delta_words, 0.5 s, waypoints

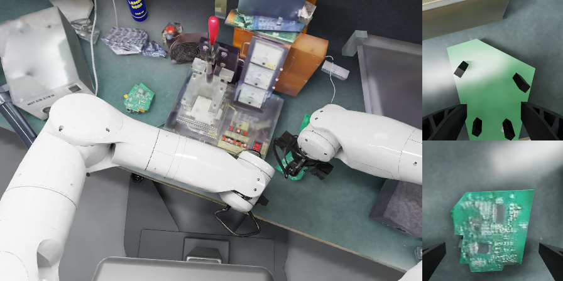R 250 843 199, 4 100 0, -75 3 66, 89. L 81 858 114, 5 100 7, 83 0 -55, 59. Camera 884, 0 96 29, 100 0 0

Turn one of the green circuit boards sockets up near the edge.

R right 1 down 9 near 1 tipaway 0 open 1 L down 5 away 1 tipaway 0 close 14
